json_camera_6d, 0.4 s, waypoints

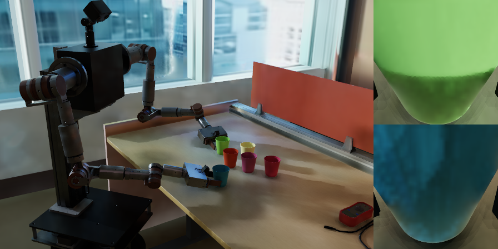R 131 245 1756, 95 20 23, 16 34 -93, 72. L 182 114 2109, 37 55 -75, -92 13 -36, 72. Camera 868, 0 -94 -34
{"right": {"position": [0.131, 0.245, 1.756], "rotation": [0.264, -0.919, -0.291, 0.158, 0.339, -0.927], "gripper": 0.072}, "left": {"position": [0.182, 0.114, 2.109], "rotation": [0.098, -0.823, -0.559, -0.924, 0.133, -0.358], "gripper": 0.072}}

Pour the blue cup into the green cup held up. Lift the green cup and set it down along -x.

{"right": {"position": [0.135, 0.247, 1.757], "rotation": [0.265, -0.918, -0.296, 0.157, 0.344, -0.926], "gripper": 0.072}, "left": {"position": [0.184, 0.117, 2.104], "rotation": [0.093, -0.823, -0.561, -0.924, 0.139, -0.357], "gripper": 0.072}}
